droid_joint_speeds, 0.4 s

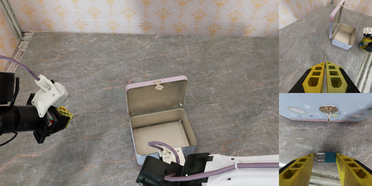R joints 72 85 40 -36 18 54, 123 -83 20, 33 5 -94, 28 -96 5, 48. L joints -1 49 38 -37 34 32, 232 195 170, 51 -60 -62, -76 -65 0, 0. Camera -98 -19 697, 62 6 -78, 7 -100 -2

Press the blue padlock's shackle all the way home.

[0.00, 0.00, 0.00, 0.01, 0.00, 0.00, 0.51, 0.00, 0.00, 0.00, 0.00, 0.00, 0.00, 1.00]
